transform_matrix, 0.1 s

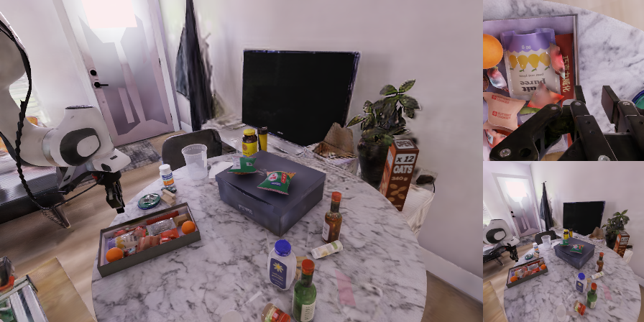R 348 309 102, 1 2 -100, 48 88 3, 25. Camera 150 -427 588, 66 59 -47, 64 -76 -6
matrix: -0.880 0.475 0.014 0.348 0.475 0.879 0.024 0.309 -0.001 0.028 -1.000 0.102; gripper: 0.025

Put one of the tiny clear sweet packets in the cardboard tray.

matrix: -0.695 0.719 0.000 0.417 0.719 0.695 -0.001 0.359 -0.001 -0.001 -1.000 0.106
